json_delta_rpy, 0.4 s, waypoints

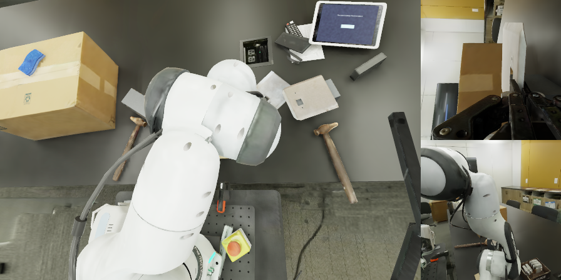R 554 107 137, 60 80 -6, -2 -6 -100, 6. Camera 147 -203 954, 28 20 -94, 3 -98 -20

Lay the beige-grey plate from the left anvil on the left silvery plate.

{"arm": {"position": {"x": 20.0, "y": -55.0, "z": -5.8}, "rotation": {"roll": -4.6, "pitch": 5.1, "yaw": 0.3}, "grip": 0.00}}
